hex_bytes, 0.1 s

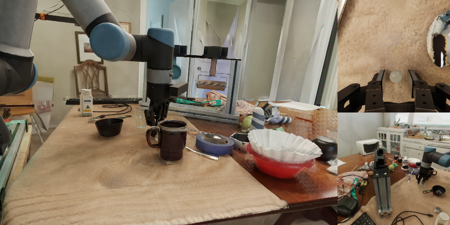R -26 219 655, -1 100 9, -39 8 -92, 31. Camera 245, 1 24 97, 100 -5 0

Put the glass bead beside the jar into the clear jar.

8067FE806800800800EEC
